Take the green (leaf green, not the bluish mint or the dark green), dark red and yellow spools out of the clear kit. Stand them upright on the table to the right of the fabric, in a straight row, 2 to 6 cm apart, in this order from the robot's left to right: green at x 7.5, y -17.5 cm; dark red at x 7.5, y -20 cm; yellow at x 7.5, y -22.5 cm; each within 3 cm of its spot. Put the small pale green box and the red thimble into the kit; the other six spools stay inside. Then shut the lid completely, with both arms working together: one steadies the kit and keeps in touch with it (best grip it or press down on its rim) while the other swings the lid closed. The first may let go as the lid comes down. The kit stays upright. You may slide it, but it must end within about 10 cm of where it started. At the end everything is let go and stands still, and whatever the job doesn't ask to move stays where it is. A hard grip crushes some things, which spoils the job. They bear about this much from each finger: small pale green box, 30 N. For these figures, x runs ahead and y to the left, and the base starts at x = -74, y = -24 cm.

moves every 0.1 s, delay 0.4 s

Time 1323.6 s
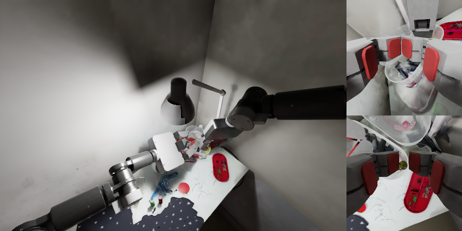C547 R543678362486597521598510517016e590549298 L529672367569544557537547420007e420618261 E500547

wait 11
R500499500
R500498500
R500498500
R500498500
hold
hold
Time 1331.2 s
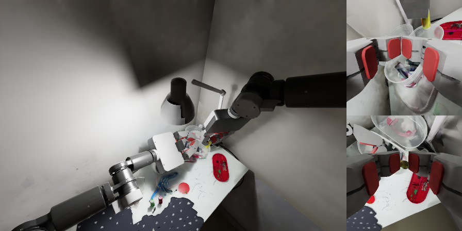C547 R542666362486597521598510517016e591541297 L529672367569544557537547420007e420618261 E500547

hold
hold
hold
hold
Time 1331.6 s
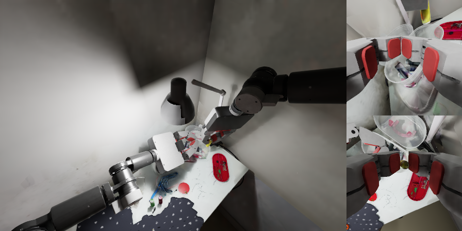C547 R543663361486597521598511517016e591538296 L529672367569544557537547420007e420618261 E500547

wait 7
L499498499
L499494499
L499492500
L500490500
L498488498
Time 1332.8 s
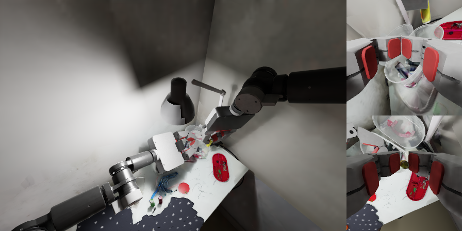C547 R543663361486597521598510517016e591538296 L529672367569544557537547420007e419618261 E500547

L496487497
L496489497
L495490496
L493490495
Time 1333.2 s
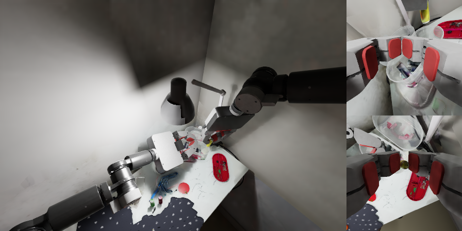C547 R543663361486597521598510517016e591538296 L527670366568546557536547419007e418619261 E500547

L493490495
L494492496
L494492496
L493490495
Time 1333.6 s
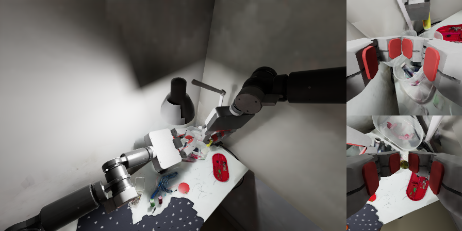C547 R543663361486597521598510517016e591538296 L525665365568546557536547420006e414620261 E500547

L493489495
L496493496e500504492
L496494497e503504491
L495493497
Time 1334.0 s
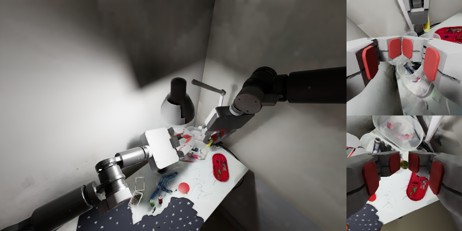C547 R543663361486597521598510517016e591538296 L522661363568546557536547420006e411621260 E500547

L497496498
hold
hold
hold
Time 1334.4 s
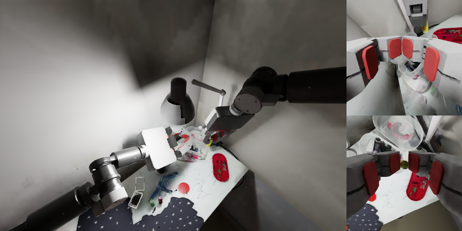C547 R543663361486597521598510517016e591538296 L520657361568546557536547419006e410622258 E500547

L501500499499499499500e501501498
L501500497496498498500e502500499
L500501494493498498500e502499502
L501500490490497497500e503498504
L503499485487497496500e504497505
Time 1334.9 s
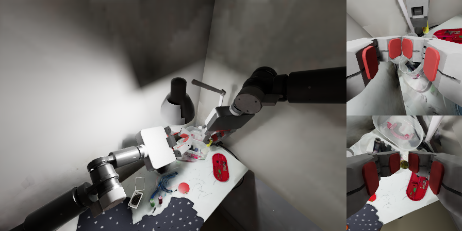C547 R543663361486597521598510517016e591538296 L519657361568546557537546419006e409622258 E500547

L504498479484497496500e506495507
L505498472482497497500e507494508
L506496465481498497500e507494509
L506495458480499497500e507494509
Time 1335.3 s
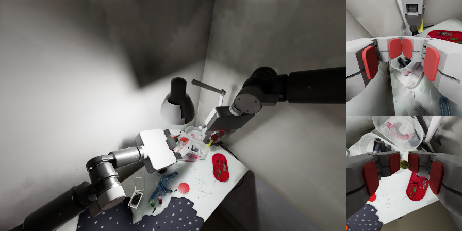C547 R543663361486597521598510517016e591538296 L519659356568551553541534415006e410622259 E500547

L504494451479500499500e507493509
L501493444479501501500e508492510
L497492440481502503500e508492509
L493490438482504504500e508492509
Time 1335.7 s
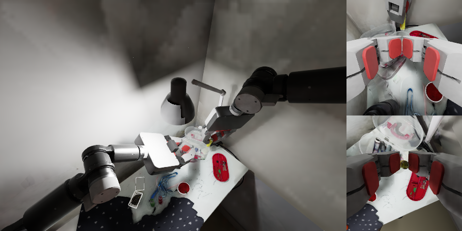C547 R543663361486597521598510517016e591538296 L521659342568561539545506411006e413619262 E500547

L486490438484505506500e507491509
L480491440486505507500e507492508
L475492445488505508500e507492507
L470493452491506509500e507491508
